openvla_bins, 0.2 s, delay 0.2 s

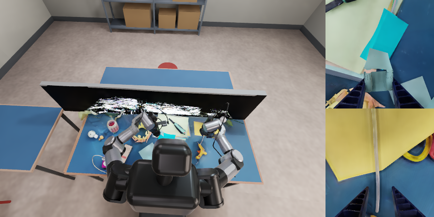R 378 249 1310, 8 39 92, 90 37 -23, 37. L -33 202 1233, 33 41 85, 27 82 -50, 40. Camera 1275, 1 -55 -83

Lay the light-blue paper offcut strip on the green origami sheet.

128 128 128 128 128 128 87 146 96 146 130 118 99 87
